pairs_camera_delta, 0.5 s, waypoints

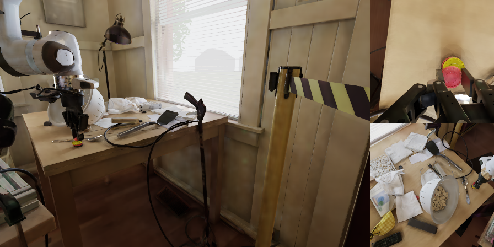R -391 47 717, 0 96 27, -82 -15 55, 30. Camera 283, 0 -96 -28

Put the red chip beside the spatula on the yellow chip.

position x=-6 y=+0 z=+1 rotation rx=+0.8 ry=+1.1 rz=-0.1 grip=-16
